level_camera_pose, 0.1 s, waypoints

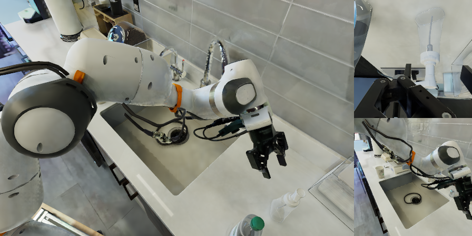R 298 583 272, 38 71 -60, 83 3 56, 71. Camera 762, 0 77 63, 100 0 0
R574646318538571440583503556071

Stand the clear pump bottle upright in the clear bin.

R577647319535571439586502552071
